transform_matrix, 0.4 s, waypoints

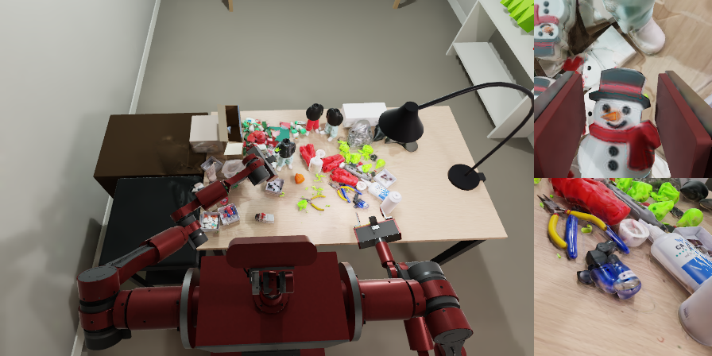R 398 -432 98, 94 -1 -35, 10 -94 32, 92. L 659 -29 78, 45 -28 -85, -81 -53 -26, 32. Camera -126 21 1292, 51 -3 -86, -4 -100 1
right matrix: 0.331 0.103 0.938 0.398 0.334 -0.942 -0.014 -0.432 0.883 0.318 -0.346 0.098; gripper: 0.092
left matrix: 0.374 -0.810 0.452 0.659 -0.801 -0.528 -0.283 -0.029 0.468 -0.256 -0.846 0.078; gripper: 0.032

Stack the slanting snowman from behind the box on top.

right matrix: 0.330 0.104 0.938 0.398 0.336 -0.942 -0.014 -0.432 0.882 0.320 -0.346 0.098
left matrix: 0.874 -0.391 0.289 0.595 -0.395 -0.917 -0.047 -0.013 0.284 -0.073 -0.956 0.083; gripper: 0.017
